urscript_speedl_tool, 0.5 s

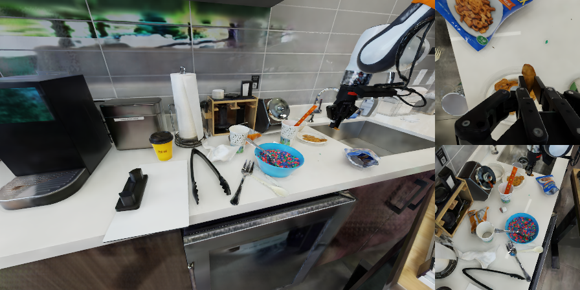R 518 247 618, -2 100 2, -99 -1 -14, 18. Camera 370, 0 49 87, 100 0 0

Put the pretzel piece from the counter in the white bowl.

speedl(in_tool([-0.214, -0.034, 0.006, 0.00, 0.01, -1.30]), a=5)
rq_move(206)
